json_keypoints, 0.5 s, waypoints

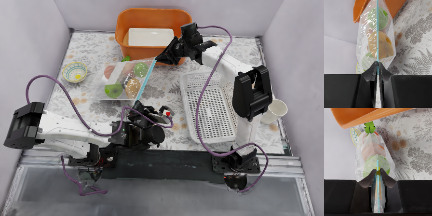R 418 43 180, 42 70 -58, -18 -56 -81, 7. L 182 109 184, 99 -7 -15, -17 -53 -83, 2. Camera -180 20 853, 46 0 -89, 4 -100 2
{"right": {"points": [367.4, -41.5, 249.5, 419.9, 50.1, 190.8, 415.1, 35.1, 169.2]}, "left": {"points": [63.5, 118.2, 202.3, 179.9, 103.5, 174.9, 183.6, 115.1, 193.1]}}

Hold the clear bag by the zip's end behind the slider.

{"right": {"points": [381.8, -48.1, 249.0, 435.5, 40.8, 188.1, 432.1, 29.5, 171.9]}, "left": {"points": [63.6, 118.3, 203.1, 180.1, 104.2, 176.4, 183.5, 114.8, 193.1]}}
